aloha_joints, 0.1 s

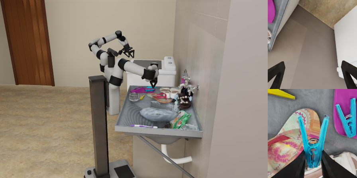R joints -69 55 -61 -128 -11 0 -82, 405 -37 84, 3 9 -100, 47 87 10, 23. L joints -101 95 -64 -99 -17 -82 -55, 340 339 288, 38 -8 -92, -11 99 -13, 89. Torso joints 678. Base. Camera -533 -1819 792, 36 87 -34, 92 -39 0
[-1.755, 1.665, -1.109, -1.731, -0.304, -1.435, -0.959, 0.99, -1.206, 0.960, -1.073, -2.237, -0.193, 0.009, -1.432, 0.26, 0.678, 0.000, 0.000, 0.000]

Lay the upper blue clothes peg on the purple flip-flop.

[-1.755, 1.665, -1.109, -1.731, -0.304, -1.435, -0.959, 0.99, -1.206, 0.892, -1.067, -2.197, -0.202, 0.007, -1.450, 0.14, 0.678, 0.000, 0.000, 0.000]
